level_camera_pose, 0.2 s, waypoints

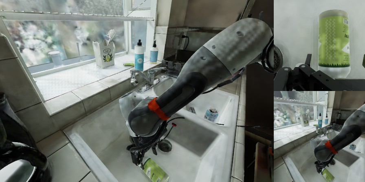R 68 568 273, 32 89 -32, -73 1 -69, 88. Camera 396, 1 53 85, 100 -1 0
R517642318532589468427501431088

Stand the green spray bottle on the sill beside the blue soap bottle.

R518653316534587464427500431088
